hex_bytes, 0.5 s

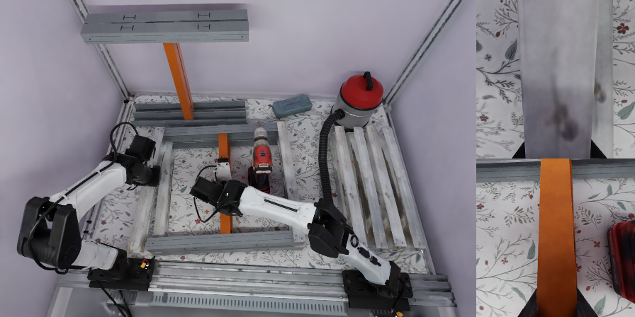R -55 874 380, -6 78 62, 100 3 6, 30. L -313 880 412, -3 96 29, 100 5 -4, 33. Camera 955, -1 87 49, 100 1 0

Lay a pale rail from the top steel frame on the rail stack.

80D7F47FC800800800E7F80C7BC80E74B80C7B8E45
